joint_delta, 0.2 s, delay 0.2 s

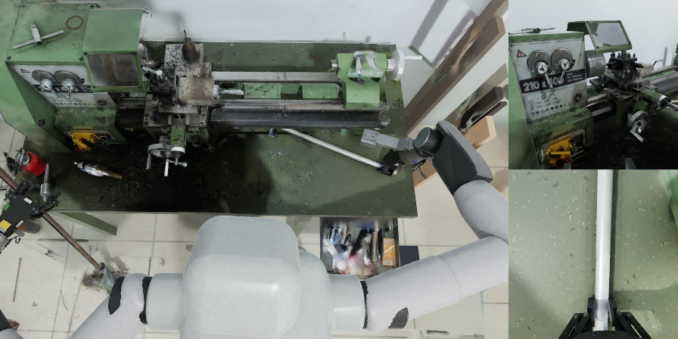R joints 91 71 -119 -82 32 22 54, 409 -400 18, 8 18 -98, 92 -39 0, 16. L joints 66 43 -69 -89 -60 0 -72, 258 540 249, 85 -45 -25, -47 -88 0, 70. Camera 16 -3 1133, 32 1 -95, 2 -100 -1

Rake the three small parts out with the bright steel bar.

R518459473525410417555484
